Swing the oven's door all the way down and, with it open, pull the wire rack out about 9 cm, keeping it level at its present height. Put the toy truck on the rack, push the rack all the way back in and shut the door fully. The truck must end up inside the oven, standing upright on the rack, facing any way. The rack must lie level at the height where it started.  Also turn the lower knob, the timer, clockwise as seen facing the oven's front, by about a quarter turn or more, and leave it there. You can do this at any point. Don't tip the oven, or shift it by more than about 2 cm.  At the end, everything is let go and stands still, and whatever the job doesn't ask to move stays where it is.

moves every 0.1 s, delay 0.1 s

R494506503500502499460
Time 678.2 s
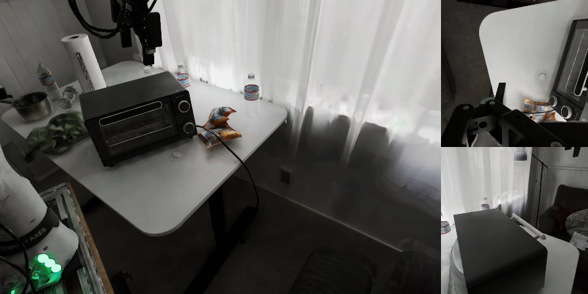C539 R455551390479598505436483575087e368487322

R487513505499503497460
R471528512498508493460
R455540518497511490460
R444549522497514487463
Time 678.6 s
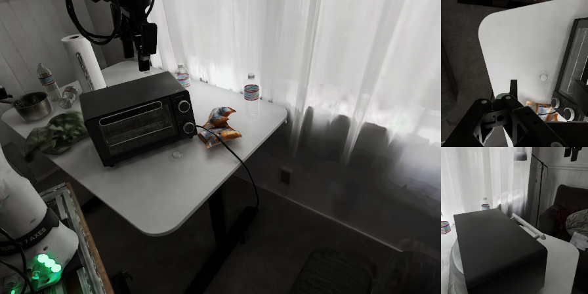C539 R450557393482598503439487578054e364489321

R438554524497515486473
R442554528497514485482
R448552531496513486492
R457549540495510488500
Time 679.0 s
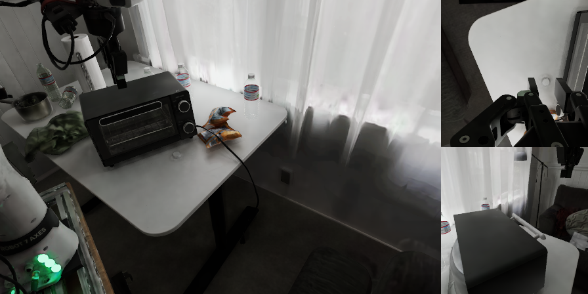C539 R433573403495600498448499585027e355492318

R465546549494508490500
R472543559493505492500
R476541567492504494500
R482541565492503497500
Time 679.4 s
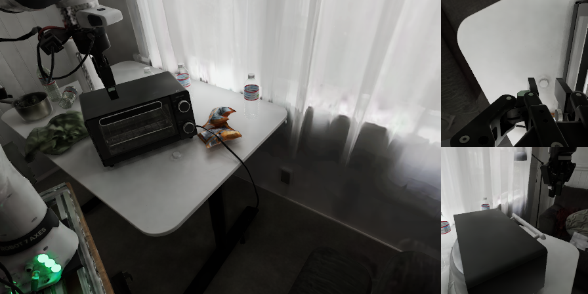C539 R422586417507599491453511587027e355491324

R489539560493502499500
R499538546495502500500
R504538535497502501500
R506531524
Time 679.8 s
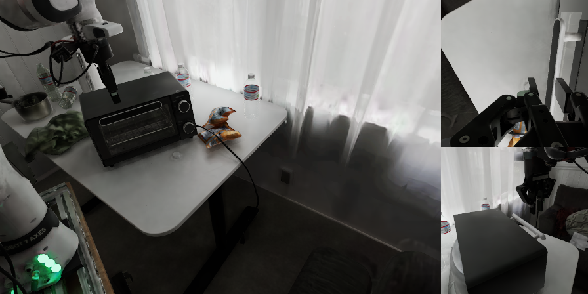C539 R418598431509599486454516587027e366486338

R506524517
R505513512
R505505508
R504499506
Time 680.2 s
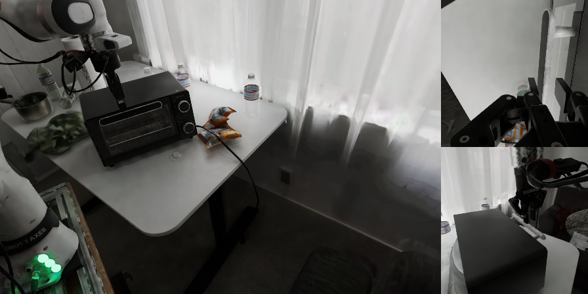C539 R418605434507599485454516587027e373485344

R505497505
R505497504
R505498503
R504498503
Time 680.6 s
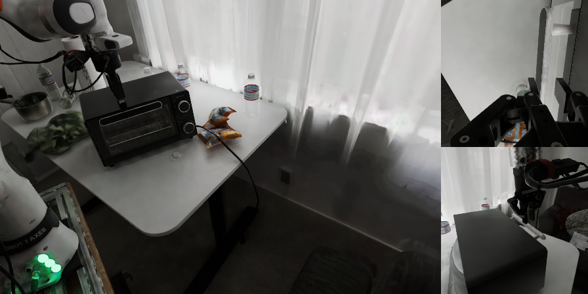C539 R419604435508599485454516587027e373484345

R502499502
hold
hold
hold
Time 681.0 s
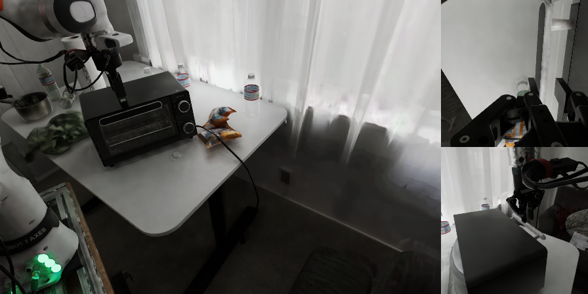C539 R419604436508599485455517588027e374485346

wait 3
R500507498
R501515498
R501521497
R501525497
R501523497500500500490
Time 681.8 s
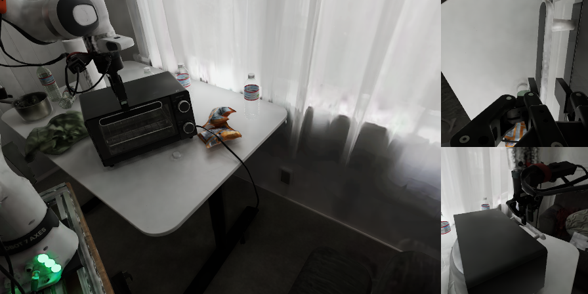C539 R420607435508598485455518587027e375484347

R501519497500500500490
R504514491505500502493
R508510484509500503500
R514510471515500507500
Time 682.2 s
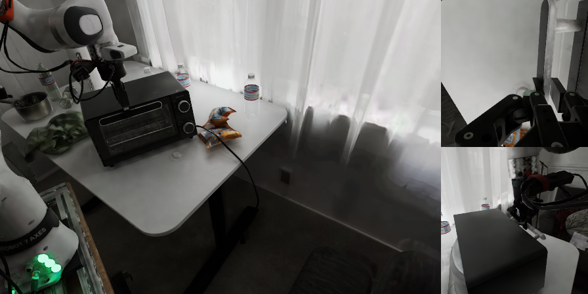C539 R420613435506599486455515588016e378484348

R519509460520499509500
R525515446525499511500
R530521436529499512500
R528528435532499513500
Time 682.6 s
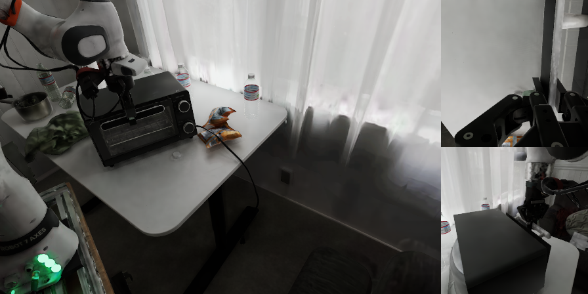C539 R425616428494600505455493589017e376484343

R523532442534499513500
R516536453534499514500
R513540461535499514500
R514550467536500515500e578506539
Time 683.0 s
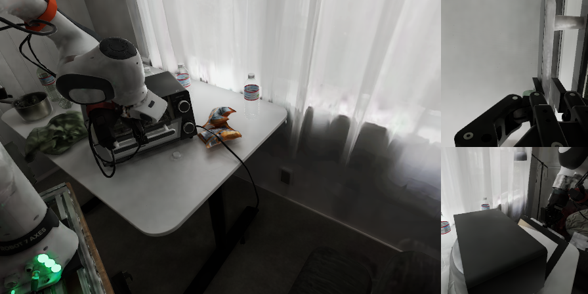C539 R433626411478590538460456581017e385484337

R514559470539500517500e602518568
R515566475541500518500e624537590
R520571480542501518500e644564601
R523566485535503514500e635572591
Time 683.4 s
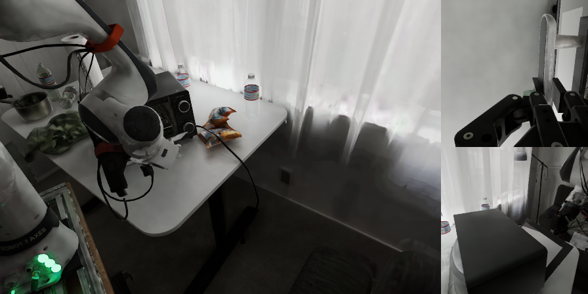C539 R431635405464571560469430564017e401486344

R522563487527503510500e618577575
R514554488515502506500
R506539493507500503500
R505519501503500500500
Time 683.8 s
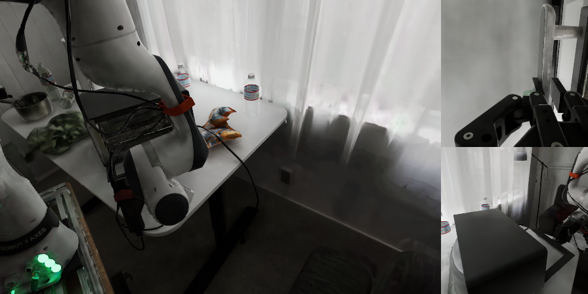C539 R436651400458548577481412544017e431502362

R505503505503500498500
R505495506502501496500
R505493506502501496500
R504493505502502497500
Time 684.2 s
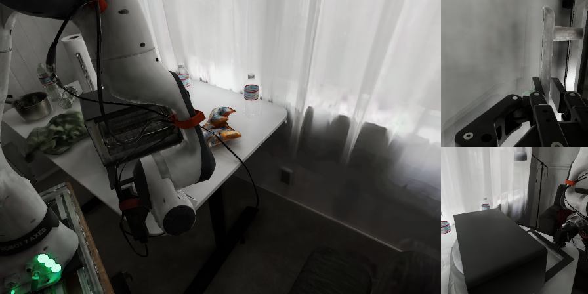C539 R436653401457547577480412543017e435507366

R503494503
R501495501
R499496499
R498498498
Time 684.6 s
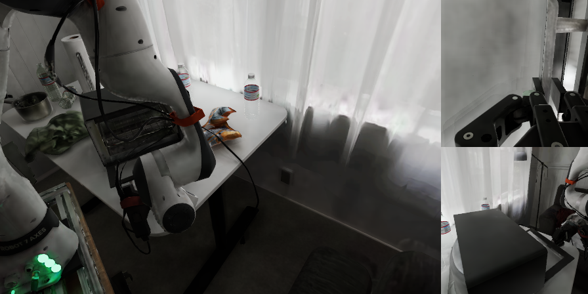C539 R437652402459547578479412542017e435506366

R498499498
R498500498
R498501498
R498501498
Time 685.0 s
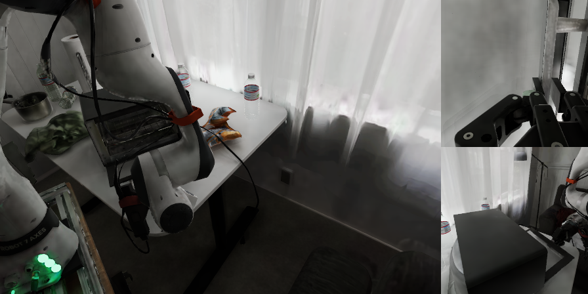C539 R437652402460547579479412542017e434505366

R498502498
R498502498
R498502499
R499502499
R499501499
R499501499
R499501499
R499501499
R499501499
R499501499
R499501499500499500513
R499501499500499500513
R504498490500499500510
R510495481
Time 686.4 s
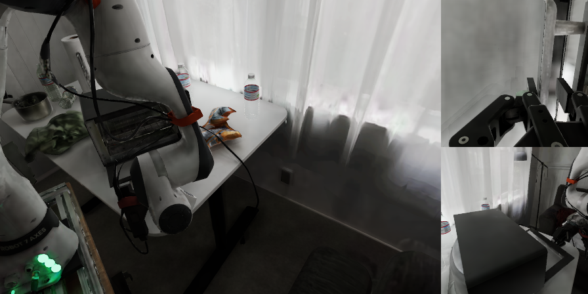C539 R437652401459547578479412542029e434505365

R518489471
R526482466
R525460481499502499506
R521441499498502499506
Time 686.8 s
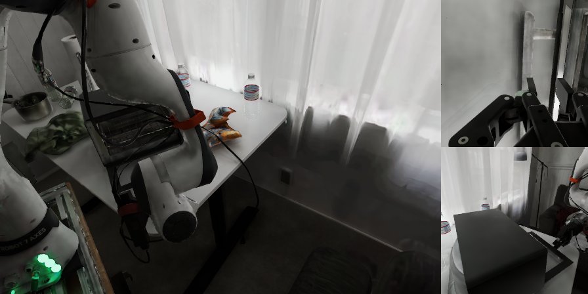C539 R439650393457547577478412542031e433504363

R506442531497502499500
R491449555497502498500
R474468573497502498500
R464485583497502499500
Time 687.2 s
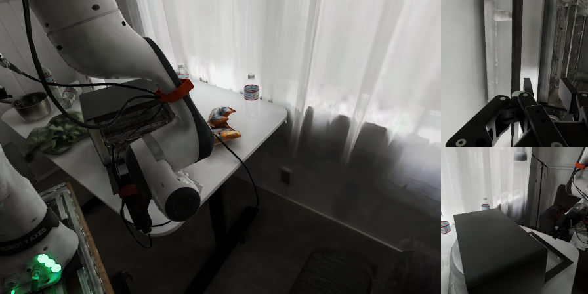C539 R441636400458548577477412542036e422494356

R461496585497502500500
R463503583496502500500
R470508573496503500500
R477510564496503500500
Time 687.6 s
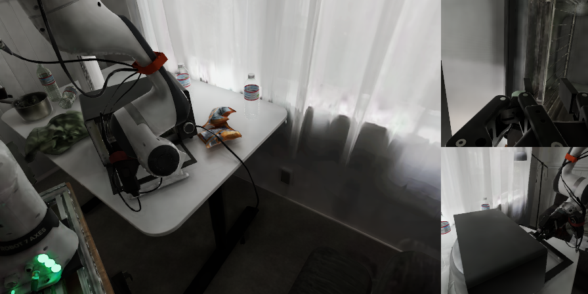C539 R428633426458548577476412541036e412491360

R486515552497504500500
R492521544497504501500
R496524533497504501500
R499524527497503500500
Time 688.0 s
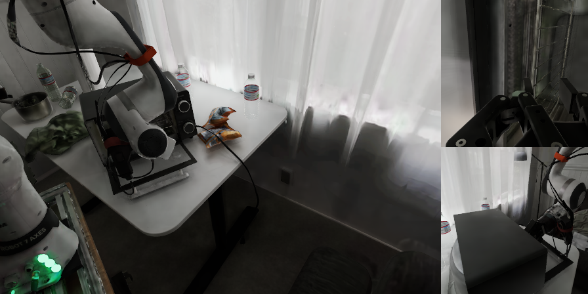C539 R420635442458548577477412542036e410493367

R503520518497502499500
R505514513497502499500
R507510509498502498500
R508507507498503498500
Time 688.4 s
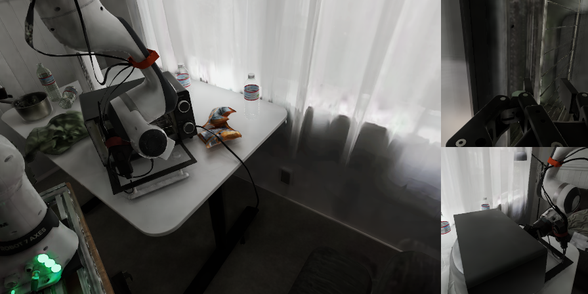C539 R418639445457548577478412543036e411495372

R507506507498503498500
R506506506498502498500
R504505506
R502504504
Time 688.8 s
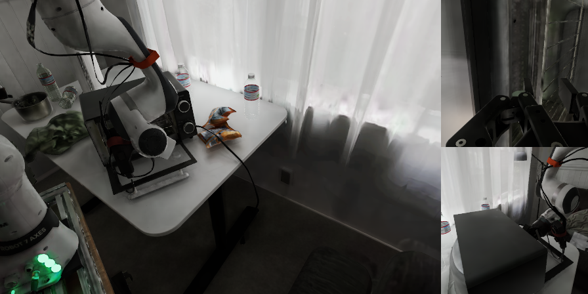C539 R420639446459549577477413544036e411495372

R501503502
R501502500
hold
hold
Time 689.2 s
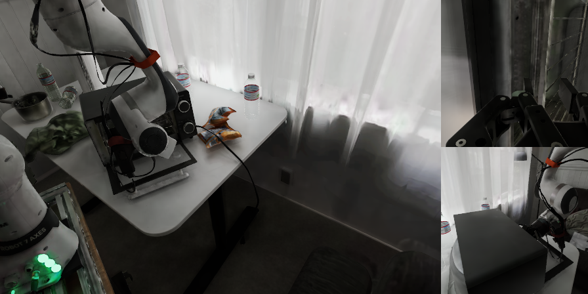C539 R420640446460550576477414545036e411496373

hold
hold
R500499500500500500464
R500499500500500500464
R500499500500500500468
